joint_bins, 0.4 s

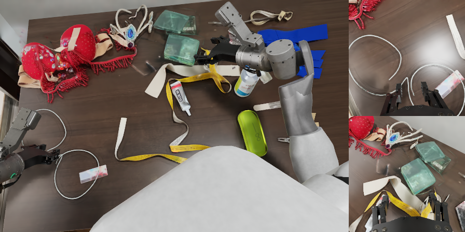R joints -7 16 22 -115 -10 54 48, 465 -322 183, 77 22 -59, 28 -96 0, 72. L joints -35 54 45 -98 -33 57 -34, 458 211 105, 31 -38 -87, -76 -65 1, 37. Camera 100 15 874, 31 -19 -93, -53 -85 0

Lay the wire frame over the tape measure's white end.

128 128 128 128 128 128 128 255 78 118 189 154 159 111 83 127
